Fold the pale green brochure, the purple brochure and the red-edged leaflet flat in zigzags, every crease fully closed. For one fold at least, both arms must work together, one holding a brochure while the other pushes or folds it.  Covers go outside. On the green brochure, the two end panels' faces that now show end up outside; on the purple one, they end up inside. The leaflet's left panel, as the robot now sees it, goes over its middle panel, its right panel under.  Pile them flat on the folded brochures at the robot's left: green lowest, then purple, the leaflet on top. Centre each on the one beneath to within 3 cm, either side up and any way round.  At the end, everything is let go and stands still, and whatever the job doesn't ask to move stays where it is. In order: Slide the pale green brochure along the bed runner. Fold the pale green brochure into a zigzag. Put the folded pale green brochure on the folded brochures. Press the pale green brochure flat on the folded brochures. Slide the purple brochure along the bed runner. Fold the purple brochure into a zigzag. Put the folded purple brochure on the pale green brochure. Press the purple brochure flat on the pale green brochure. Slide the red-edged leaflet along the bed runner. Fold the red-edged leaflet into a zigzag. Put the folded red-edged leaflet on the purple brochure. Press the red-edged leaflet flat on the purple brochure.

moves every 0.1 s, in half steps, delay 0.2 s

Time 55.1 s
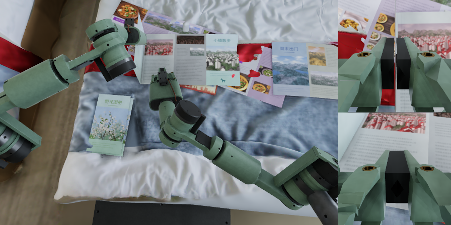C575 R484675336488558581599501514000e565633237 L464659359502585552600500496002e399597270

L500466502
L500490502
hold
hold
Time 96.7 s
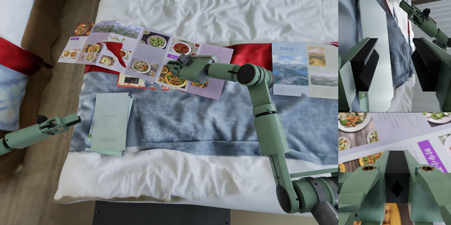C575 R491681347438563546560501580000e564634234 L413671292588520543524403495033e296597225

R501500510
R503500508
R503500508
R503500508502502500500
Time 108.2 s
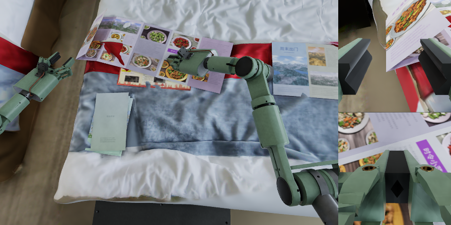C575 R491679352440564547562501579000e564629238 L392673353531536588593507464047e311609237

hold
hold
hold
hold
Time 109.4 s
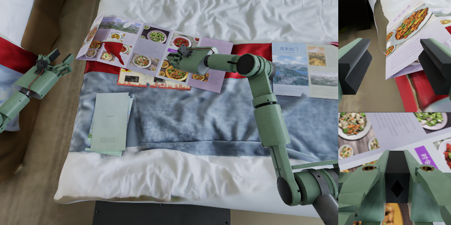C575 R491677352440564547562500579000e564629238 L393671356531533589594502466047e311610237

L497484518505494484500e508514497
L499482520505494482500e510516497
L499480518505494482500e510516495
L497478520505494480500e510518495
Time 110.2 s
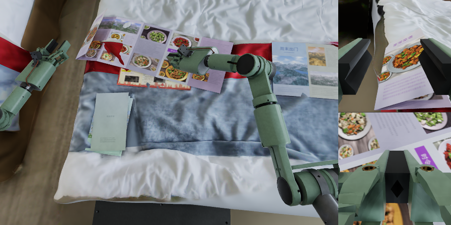C575 R491677352440564547562500579000e564629238 L392663363532518593593476473047e315617235

L495480514504496474500e513522491
L497482512504496474500e513522491
L497484512502498472500e515524489
L495484510502498472500e513524489
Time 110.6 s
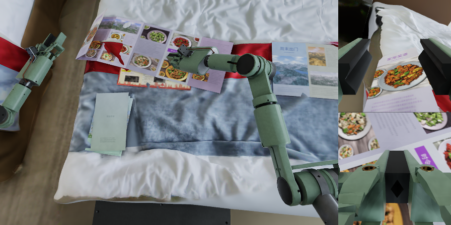C575 R491677352440564547562500579000e564629238 L391658367531509594587458475047e318621233

L495488508502498474500e515522489
L496490506502500474500e515522487
L496492504500502472500e515524487
L496496502498502472500e515524485
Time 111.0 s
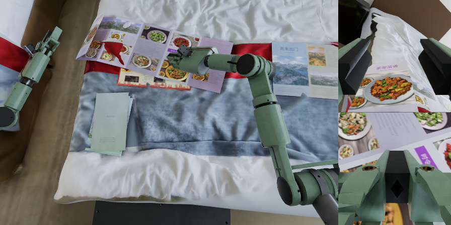C575 R491677352440564547562500579000e564629238 L390654369531501595576440475047e321626231

L496500500498502472500e517524485
L498502498498502472500e517524485
L498504496498504474500e517522485
L498508494496504474500e517522485
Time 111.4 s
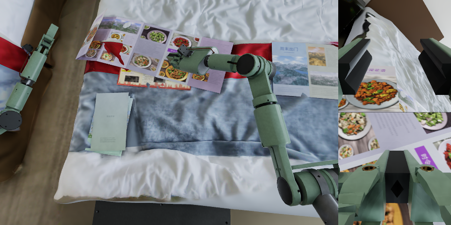C575 R491677352440564547562500579000e564629238 L389653370533495594560424475047e324631228

L500514494494504474500e517522483
L501516492494504474500e519522483
L501520490492506476500e519522483
L501524488490506475500e517520481
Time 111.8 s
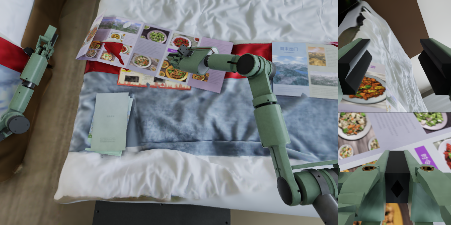C575 R491677352440564547562500579000e564629238 L389655369534491594542413476047e328635225

L501528488490504477500e517520483
L503530486491506479500e519520483
L505532486491506479500e519520481
L505534484489504481500e519518483
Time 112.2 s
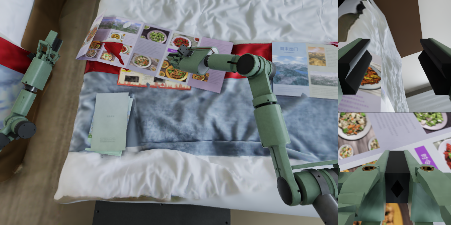C575 R491677352440564547562500579000e564629238 L389660367537490593523405481047e331640221

L507534484489504481500e515516483
L505536482489504481500e515516483
L505538482487506481500e515516483
L505538482487504483500e515514483
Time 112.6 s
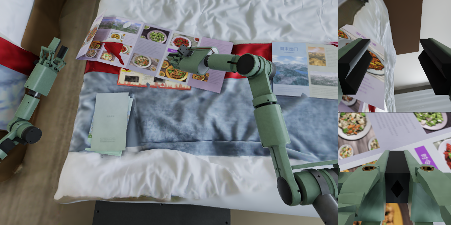C575 R491677352440564547562500579000e564629238 L391667363539492592507401489047e335643217

L507536482489504485500e515514485
L507536482487504485500e515512485
L507538484487502487500e513512485
L507536484489502487500e513510487
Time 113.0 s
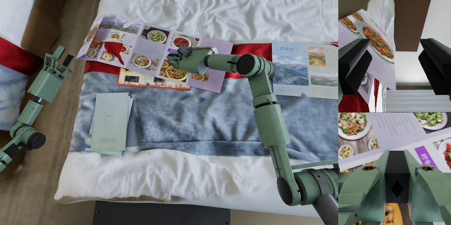C575 R491677352440564547562500579000e564629238 L392675360541496591494400499047e338646214

L507532484489502487500e511508489
L505528484489502489500e509508487
L505526486491502491500e509508489
L505524488491502493500e507506491
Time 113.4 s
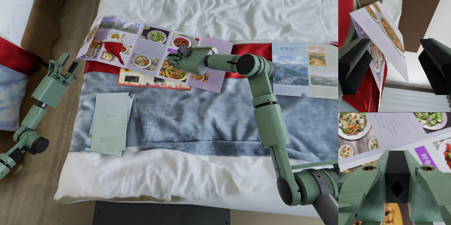C575 R491677352440564547562500579000e564629238 L393682356543500590484402507047e340648211

L503520490494502494500e506504494
L501516492496500494500e506504496
L502512494e504504496
L502506496e502502498
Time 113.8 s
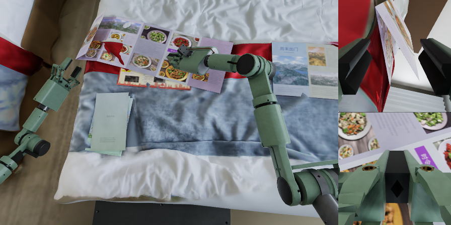C575 R491677352440564547562500579000e564629238 L394687354544503590479403513047e342649210

Le500500498
hold
hold
hold
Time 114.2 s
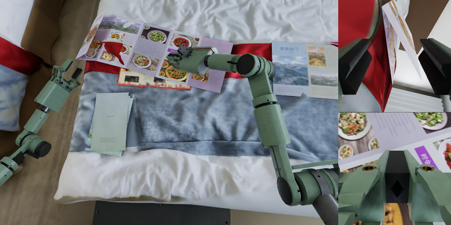C575 R491677352440564547562500579000e564629238 L394688353544503590477404514047e342650210

hold
L503500512498502500500
L505502522
L505502522
L505498522
L505500520
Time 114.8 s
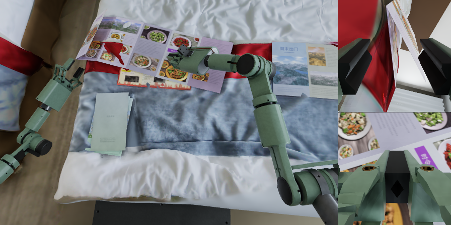C575 R491677352440564547562500579000e564629238 L395689355545504589478404515047e343649212

L505500516
L503500512
L503500512
L503500514
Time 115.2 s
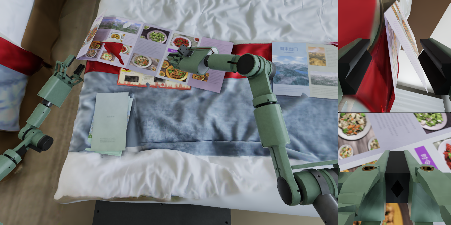C575 R491677352440564547562500579000e564629238 L395689359544504589478404515047e344648216

L503500514
L503500512
L503500508
L503500508
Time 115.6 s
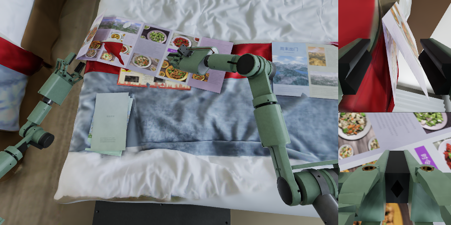C575 R491677352440564547562500579000e564629238 L396689362544504590478404515047e346647219

L503500508
L503498508
L502500506
L502500506
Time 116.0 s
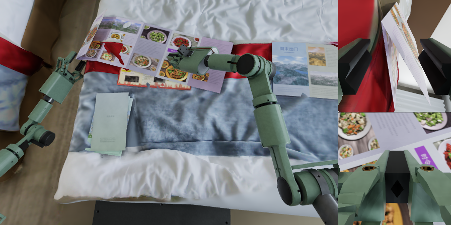C575 R491677352440564547562500579000e564629238 L396690363544504590478404515047e347647221

L502500506
L502498506
L500500504
L500500504
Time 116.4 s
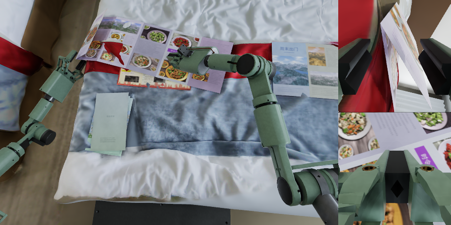C575 R491677352440564547562500579000e564629238 L396690364544504590478404515047e348646222

L502500506
L502498506
L502500504
L502500504
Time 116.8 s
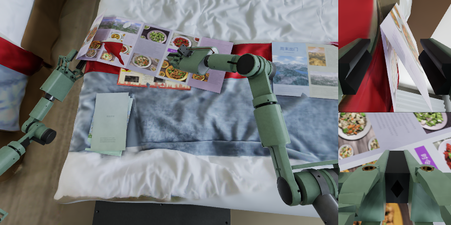C575 R491677352440564547562500579000e564629238 L397690365544504590478404515047e348646223

L500500504
L500500506
hold
hold
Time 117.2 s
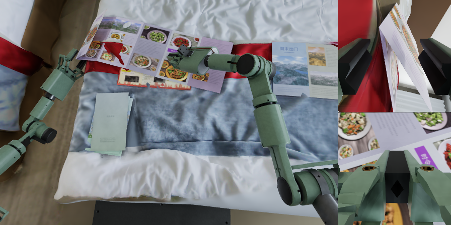C575 R491677352440564547562500579000e564629238 L397690366544504590478404515047e349646225

hold
hold
L500496500500502498460
L500494500500502500460
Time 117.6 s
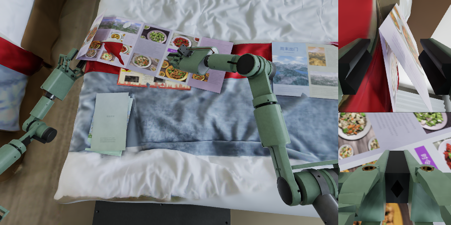C575 R491677352440564547562500579000e564629238 L397690367544504590478404515047e349646225

L500490500500500502464
L500486498500500500484
L500486498
L500486500
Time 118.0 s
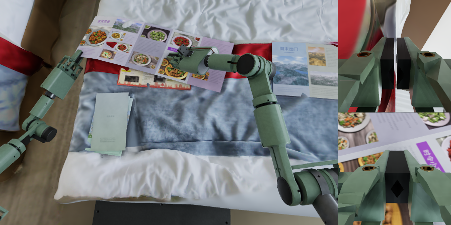C575 R491677353440564547562500579000e564629238 L398688367545503589477404515002e348646225

L498484500
L498484500
L494486494513498507499
L489488489525496516499
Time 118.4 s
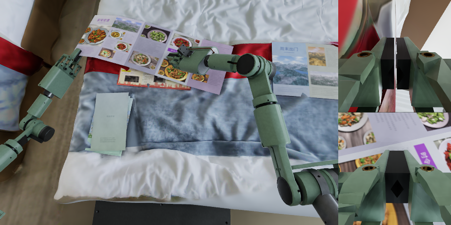C575 R491677353440564547562500579000e564629238 L398685367546503589477404516002e347646223

L487480483520496525499
L483466479510494529499
L482462475508494532499
L486464473508494534499
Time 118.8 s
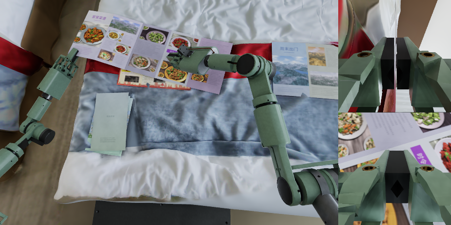C575 R491677353440564547562500579000e564629238 L396680364543498590492400502002e347648219

L486468473506494534499
L490466473506494532499
L492464472508494534499
L496464472506494534499
